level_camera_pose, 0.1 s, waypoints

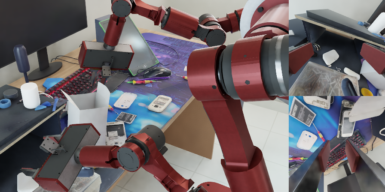R -154 564 1019, -31 93 17, -90 -24 -36, 29. L -259 570 651, -81 38 45, 36 -28 89, 92. Camera 716, 0 52 85, 100 0 0
R462641505469593517410476464029 L435642413419538545536472589092

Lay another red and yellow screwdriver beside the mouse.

R462652513470592527413485453030
